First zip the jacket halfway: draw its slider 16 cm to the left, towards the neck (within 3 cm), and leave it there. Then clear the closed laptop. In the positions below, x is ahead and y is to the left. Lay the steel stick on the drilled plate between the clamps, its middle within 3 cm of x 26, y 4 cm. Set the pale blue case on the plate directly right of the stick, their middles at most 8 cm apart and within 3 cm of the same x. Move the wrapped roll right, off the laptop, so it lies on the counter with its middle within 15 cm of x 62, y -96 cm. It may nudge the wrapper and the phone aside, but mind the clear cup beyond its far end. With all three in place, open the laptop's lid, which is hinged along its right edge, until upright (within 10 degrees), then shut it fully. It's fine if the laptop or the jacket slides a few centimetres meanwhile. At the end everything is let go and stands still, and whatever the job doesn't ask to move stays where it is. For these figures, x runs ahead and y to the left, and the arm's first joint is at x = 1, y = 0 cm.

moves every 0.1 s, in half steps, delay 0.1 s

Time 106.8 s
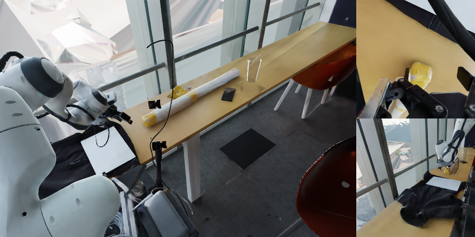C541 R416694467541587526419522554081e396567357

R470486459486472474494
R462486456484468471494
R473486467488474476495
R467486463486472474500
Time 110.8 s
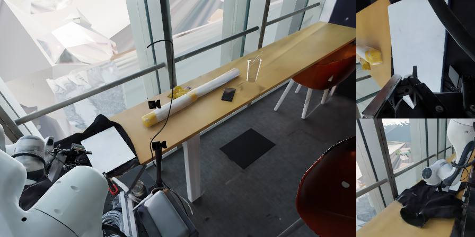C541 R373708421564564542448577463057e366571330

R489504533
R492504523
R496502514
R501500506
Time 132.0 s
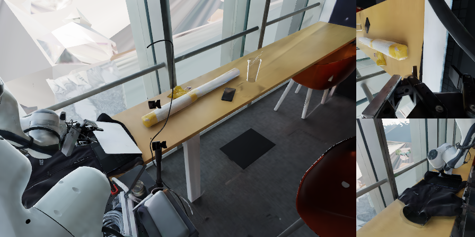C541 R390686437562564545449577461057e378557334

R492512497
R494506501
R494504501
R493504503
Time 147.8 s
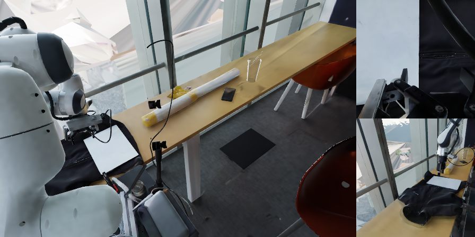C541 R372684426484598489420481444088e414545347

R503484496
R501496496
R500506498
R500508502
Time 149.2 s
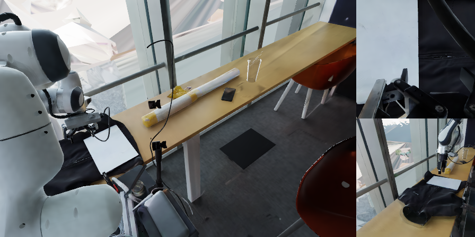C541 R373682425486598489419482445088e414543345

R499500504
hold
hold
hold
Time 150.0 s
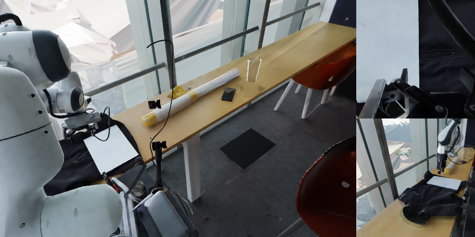C541 R373682425486598490419482444088e414543345

hold
hold
hold
hold
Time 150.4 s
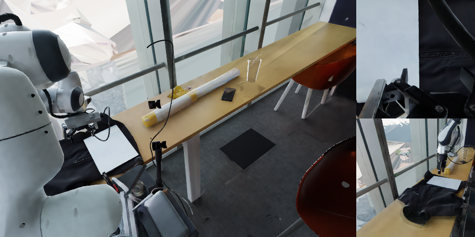C541 R373682425486598490419482444088e414543345

hold
hold
hold
hold
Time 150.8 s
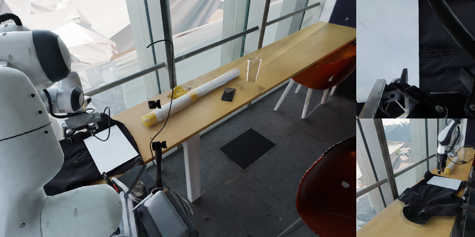C541 R373682425486598490419482444088e414543345

done
